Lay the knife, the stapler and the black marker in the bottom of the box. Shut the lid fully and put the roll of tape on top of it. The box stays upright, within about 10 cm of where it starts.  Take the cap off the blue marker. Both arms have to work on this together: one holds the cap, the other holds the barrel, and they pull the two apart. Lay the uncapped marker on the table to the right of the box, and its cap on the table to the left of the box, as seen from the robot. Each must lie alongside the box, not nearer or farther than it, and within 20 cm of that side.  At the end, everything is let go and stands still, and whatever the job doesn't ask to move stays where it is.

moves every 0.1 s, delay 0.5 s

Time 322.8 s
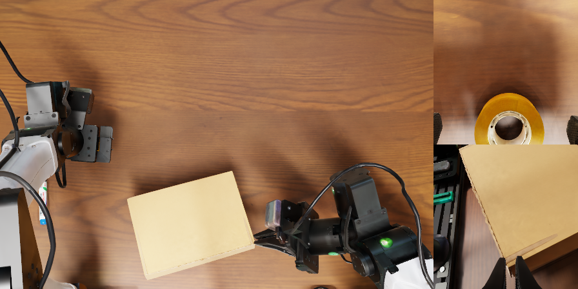C571 R525701276416554501512517598007 L444723330503592539600501491089

R517471542473550501510 L504508489497500499490
R518470542472549507515 L503506492498500499490
R518468542473549512510 L503504495499501500490
R516468539480543516511 L502501498500501500490
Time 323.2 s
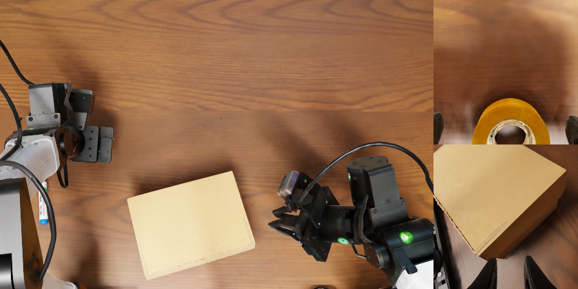C571 R531696285427566517544527586020 L444725330503592538600501492086

R512467535486536517507 L502500500500501500490
R505469526494524514500 L500500499500500500490
R499469521500513511500 L500500499500500500490
R496469518505507508500 L499500499500500500490
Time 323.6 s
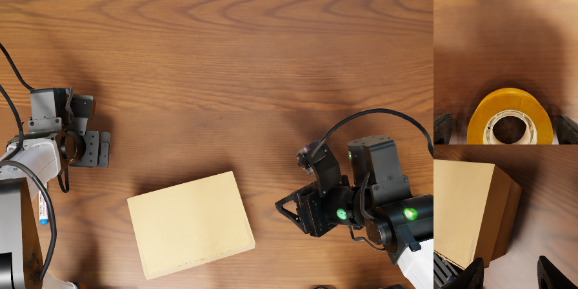C571 R537694293439576522576549542039 L444727328503593536600500492071

R497470518507504506500 L499500499500500500490
R497470518508503505500 L499500499500500500495
R497470518509502505500 L499500499500500500495
R498476515508501504500 L500500499500500500495
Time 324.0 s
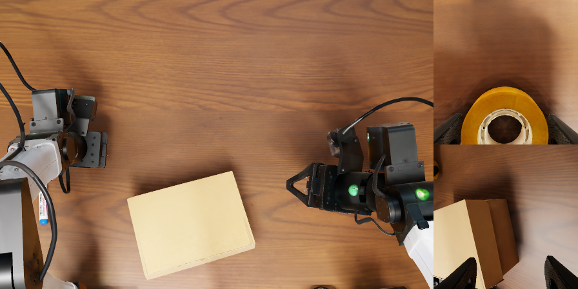C571 R542694299441577526580560504047 L445727328503593536600500492058

R499484509505501503500 L500500499500500501505
R499491504503500501500
R500495502
R500497502
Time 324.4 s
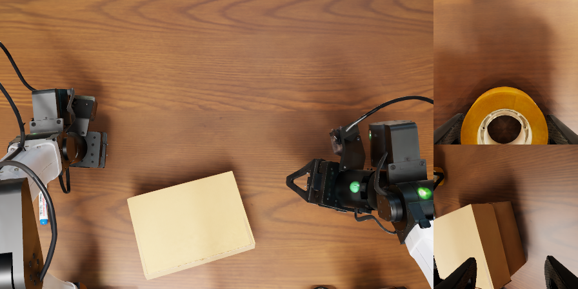C571 R541691301440575528578563500047 L445727328503593536600500492056

R500498501
hold
hold
hold
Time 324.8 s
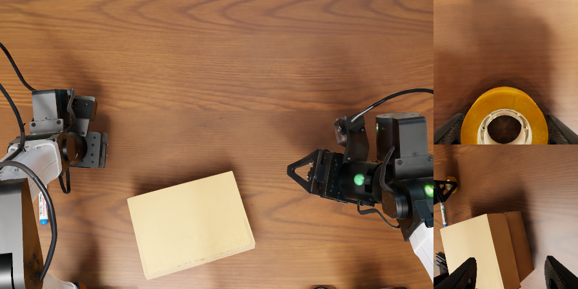C571 R541687303438572531576565502047 L445727328503593536600500491056

L499484500
L500468500
L502443505502501500500
L504420518508502499500
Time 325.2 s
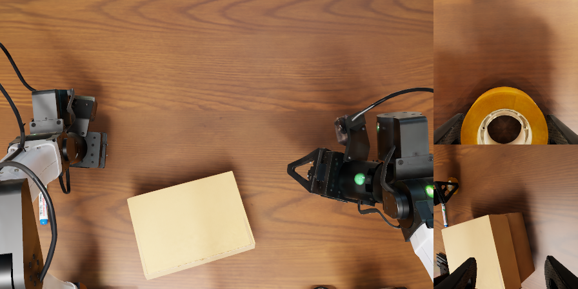C571 R541686304438571532576565502047 L445727328503593537600500492056

L516412517512506499500
L527417507512510499500
L543439490509513498500
L553456480508513498500
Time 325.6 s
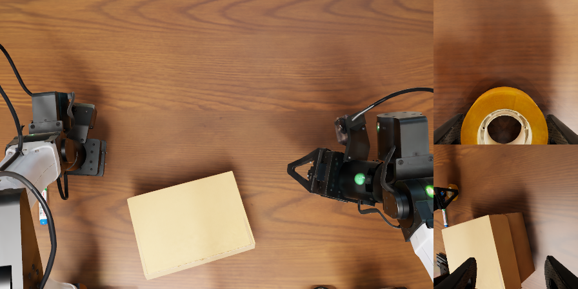C571 R541686304438571532576565502047 L444725321502596527600500492056

L559471472507513497500
L560483466505510497500
L558492460502508497500
L558495459501507497500
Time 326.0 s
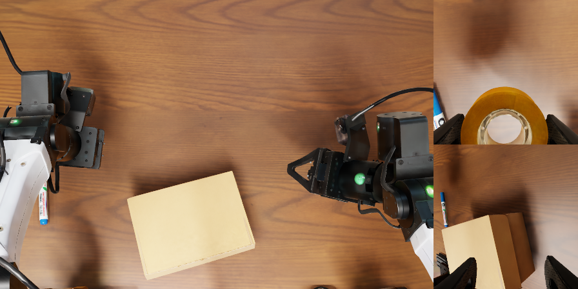C571 R541686304438571532576565502047 L450703319503596529599501486056

L557495460501506497500
L556495460501504497500
L548505466501501497500
L539514473501498497500
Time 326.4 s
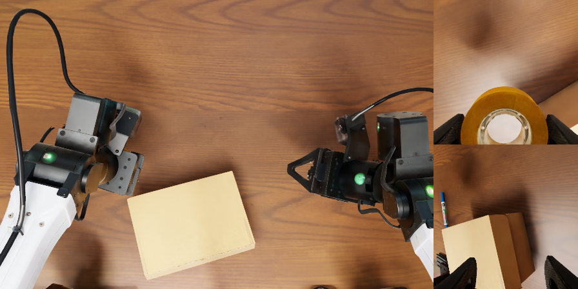C571 R541686304438571532576565502047 L470695307509594533594503466056

L523518486500495497500
L511518495499494498500
L505510501500495498500
L505503502500497498500
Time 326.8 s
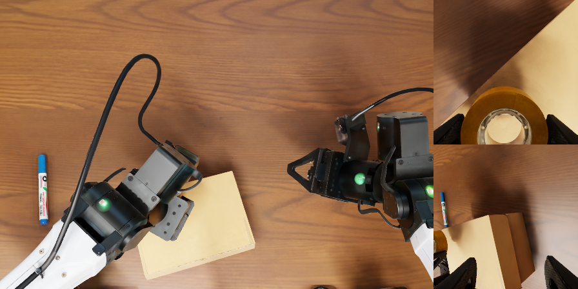C571 R541686304438571532576565502047 L490695291515594531587503450056

L505499502
L506498502
L506498501
L506498501
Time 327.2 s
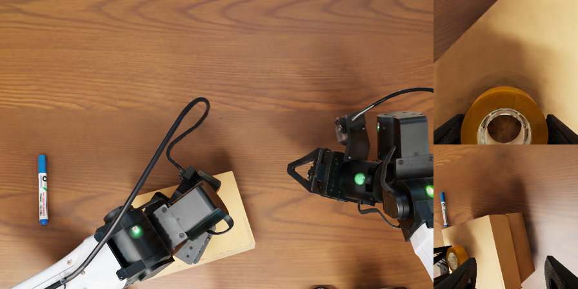C571 R541686304438571532576565502047 L497700285516593532587502451056

L505498501499500499524
L504498501499500499524
L504497501500500499513
L504497500
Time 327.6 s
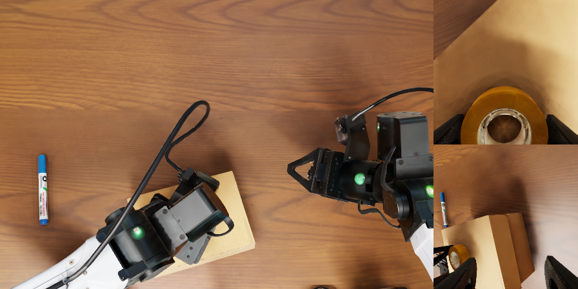C571 R541686304438571532576565502047 L497702285515593533588503453056

L504497500
L504497500
L503497501
L502497501
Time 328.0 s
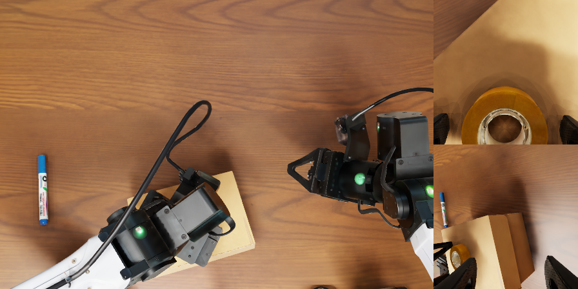C571 R541686304438572532576565502047 L497702285515593533588503453079

L501498500
hold
hold
hold
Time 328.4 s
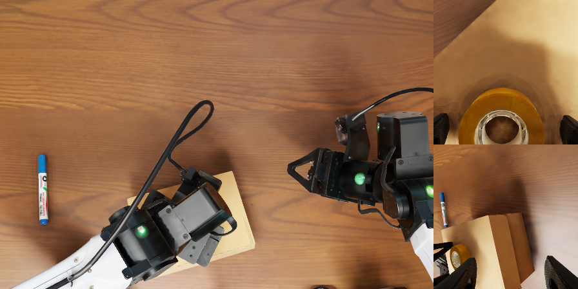C571 R541686304438572532576565502047 L498702285515593533588502453079

L500493500
L500487500
L494473502
L488463504
L465468511500495498495
L444480517499490499495
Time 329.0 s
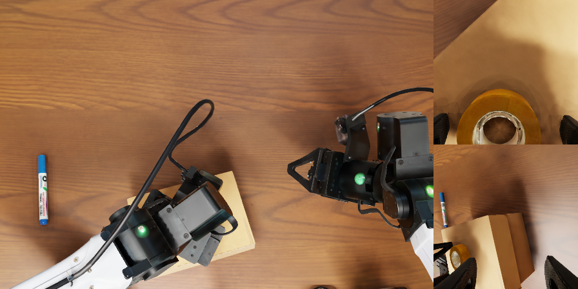C571 R541686304438572532576565502047 L498701285515593532588502453079

L429498518497488501491
L428509516496490502493
L427520512494492503490
L427529507491494503493
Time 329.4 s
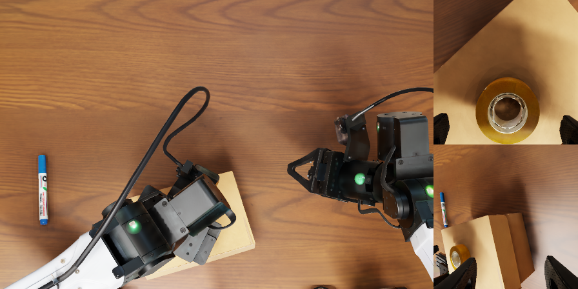C571 R541686304438572532576565502047 L495693286514594531589502455078

L429533507491495502491
L432536509491496501493
L434539507491496500490
L435540506491495499493
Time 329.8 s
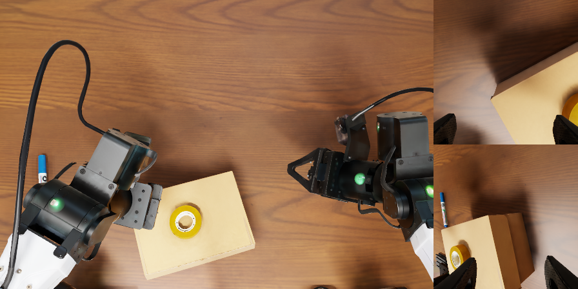C571 R541686304438572532576565502047 L471689295507594533598501478067

L447535503492496498494
L457529502494497498500
L476514503
L489504503
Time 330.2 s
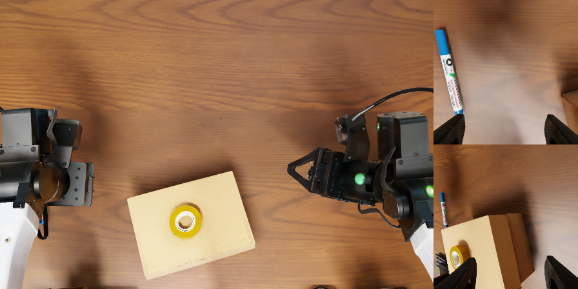C571 R541686304438572532576565502047 L444697302499596528600502497054

L498500501
hold
hold
hold
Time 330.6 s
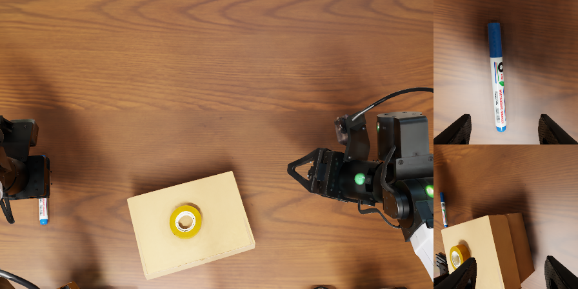C571 R541686304438572532576565502047 L426708304498598519600501507047

hold
hold
hold
hold
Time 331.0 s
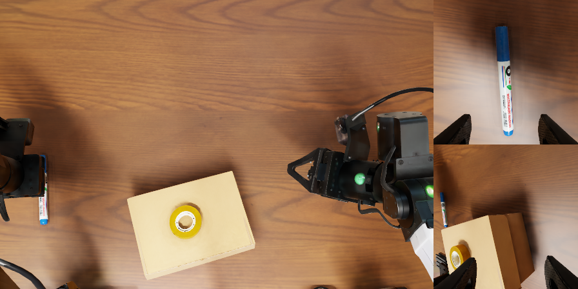C571 R541686304438572532576565502047 L424708305498598519600501505047

hold
L498513513499497500500
L496525525499493500500
L496540531498490499500
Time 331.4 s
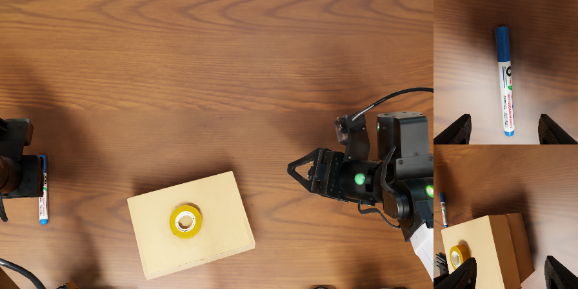C571 R541686304438572532576565502047 L424708305499598520600501505047

L498546532498489500500
L499539521497491500500
L500530509497493500500
L499514502498495501500
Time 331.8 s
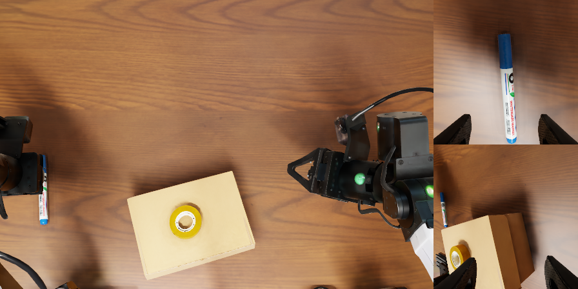C571 R541686304438572532576565502047 L423711308498598521600501505047

L501506499498497501500
L502503497498498501500
L502503497
L502503497498499502491
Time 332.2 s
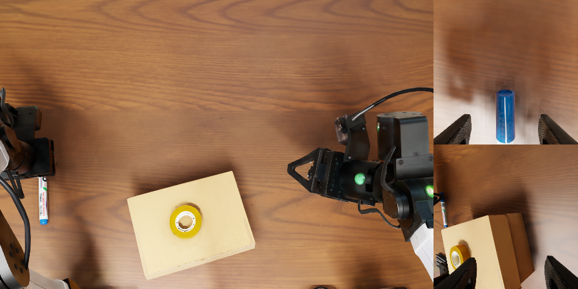C571 R541686304438572532576565502047 L422725318499598521599499512047

L502503497498499502491
L501503496498499501482
L501503496498499501482
L501503496499499500482
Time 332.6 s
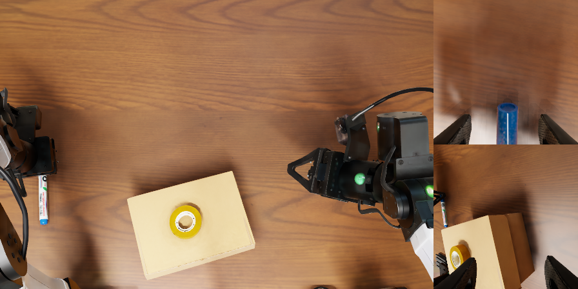C571 R541686304438572532576565502047 L422727319498598521599499514047

L501503496499500500485
L501503496499500500488
L502502496499500499489
L502502496499500499493
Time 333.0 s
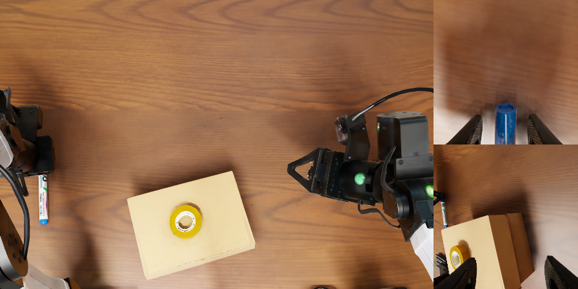C571 R541686304438572532576565502047 L422727319497598520599500515027

L502502496499500499493
L502502496499500499493
L502502497
L501502497
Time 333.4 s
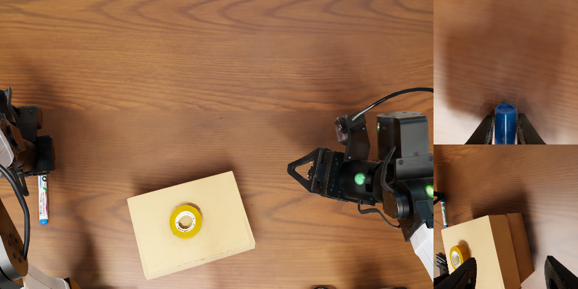C571 R541686304438572532576565502047 L422727319496598520599501515016

L501502496
L501502496
L501502497
L502502497
L501502497
L501502496
L501502496
L501502497
L501502497
L501502496
L505484497
L509466498
L526447506502501495490
L537429525509501492490
L550424536514501488490
L561429535515500484490
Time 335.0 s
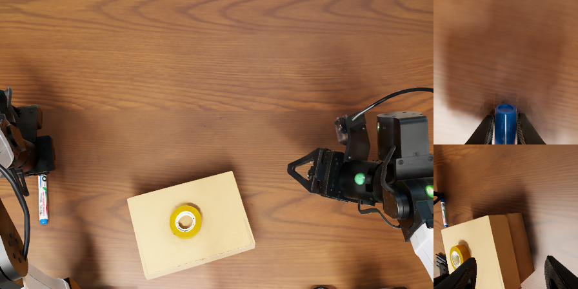C571 R541686304438572532576565502047 L422727319496598520599501515016

R488497502 L570437530512500481490
R475493504 L575440528511499479490
R466490505 L579444528510499478490
R464491506497504500500 L582448526509498477490
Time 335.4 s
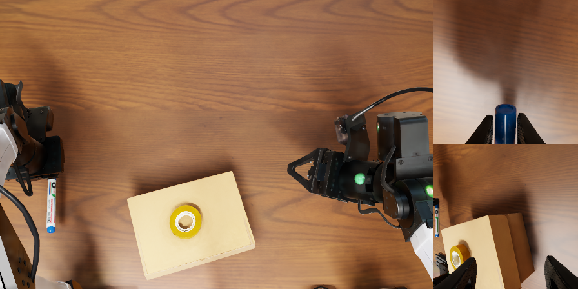C571 R541686304438572532576565502047 L432716315504599511599494513016

R465493507496506500500 L585456523508498476490
R465494508495507500500 L587462521507498475490
R467494509496507499500 L588469520505498475490
R469494509496506499500 L589475519503499475490
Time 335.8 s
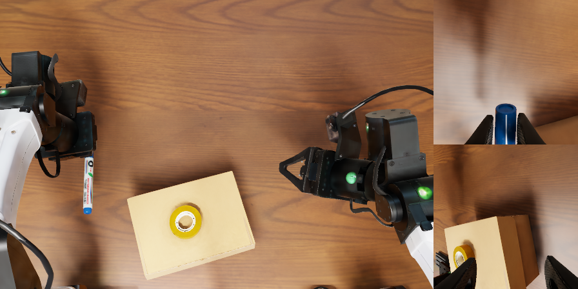C571 R536684304437570532576565507047 L454702320521597515597478509016

R481498507497506499500 L577481516500499478490
R492501506497506499500 L564483512498499481490
R499502504498505499500 L539481510499498487490
R499502503498504499500 L522479509500498491490
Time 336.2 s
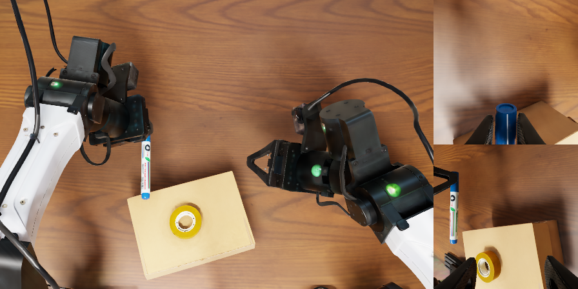C571 R524680305436570532575565509047 L478695325537591519592461505016

R498502502 L511479509502499493490
R498502501 L510479510503500494490
R499502501 L509480510504501495490
L508480510504501495490
